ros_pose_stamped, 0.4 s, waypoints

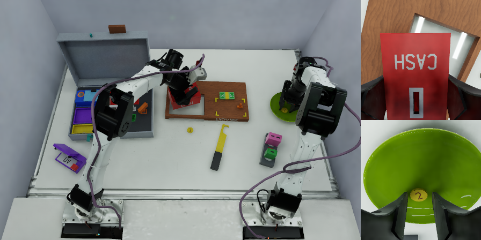R 437 -442 20, 17 -7 -98, -34 -94 0, 35. L 468 -8 61, 19 -59 -79, -95 -31 0, 72. Camera -166 6 976, 49 0 -87, 1 -100 0
right_pose: {position: {x: 0.4368, y: -0.4416, z: 0.0196}, orientation: {x: 0.981, y: -0.173, z: 0.089, w: 0.018}}
right_gripper: {position: 0.0355}
left_pose: {position: {x: 0.4682, y: -0.0079, z: 0.0605}, orientation: {x: 0.765, y: -0.556, z: 0.261, w: 0.193}}
left_gripper: {position: 0.0719}

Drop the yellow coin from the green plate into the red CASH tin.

right_pose: {position: {x: 0.4361, y: -0.4405, z: 0.0182}, orientation: {x: 0.981, y: -0.174, z: 0.085, w: 0.016}}
right_gripper: {position: 0.0122}
left_pose: {position: {x: 0.4680, y: -0.0079, z: 0.0605}, orientation: {x: 0.766, y: -0.555, z: 0.262, w: 0.192}}
left_gripper: {position: 0.0617}
